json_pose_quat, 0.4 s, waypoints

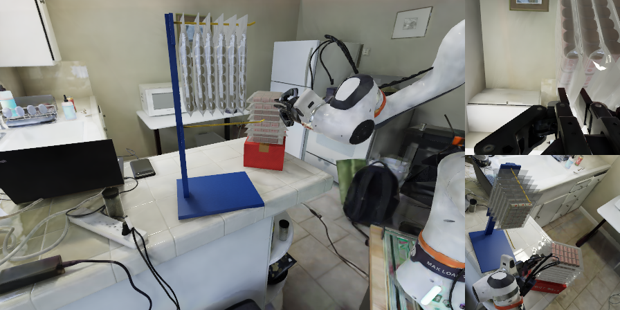R 538 -142 292, 84 -54 1, 1 -1 -100, 16. Camera 264 652 466, 46 -78 -42, -86 -51 0
{"arm": {"position": [0.538, -0.142, 0.292], "rotation": [0.339, -0.335, 0.617, -0.626], "gripper": 0.016}}

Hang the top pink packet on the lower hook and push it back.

{"arm": {"position": [0.549, -0.147, 0.288], "rotation": [0.341, -0.338, 0.619, -0.622]}}
